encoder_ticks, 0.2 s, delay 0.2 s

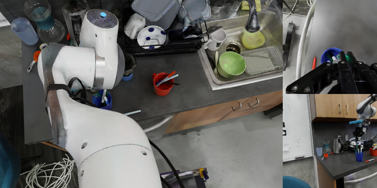R joints -1 -21 6 -137 22 116 76, 432 114 237, -2 32 -95, 99 15 3, 10. Camera 99 -11 932, 36 -8 -93, -20 -98 1
2036,1814,2121,493,2301,3366,2911,10

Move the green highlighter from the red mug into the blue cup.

2044,1863,2116,451,2326,3449,2869,0
